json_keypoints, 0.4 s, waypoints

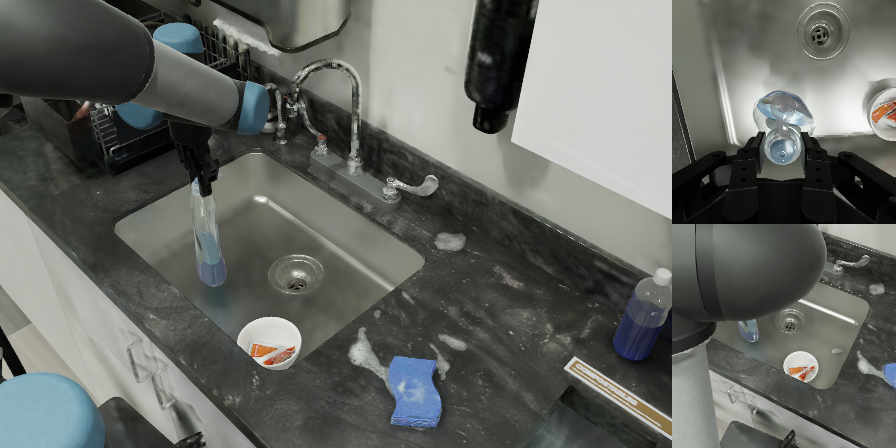R 482 401 116, -1 0 -100, -12 -99 0, 31. Camera -64 -488 903, 54 52 -66, 70 -71 0
{"arm": {"points": [482.8, 401.2, 235.8, 484.8, 426.1, 115.7, 478.5, 375.8, 115.9]}}

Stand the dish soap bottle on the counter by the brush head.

{"arm": {"points": [494.1, 349.4, 316.2, 495.0, 359.6, 196.2, 492.4, 339.5, 196.2]}}
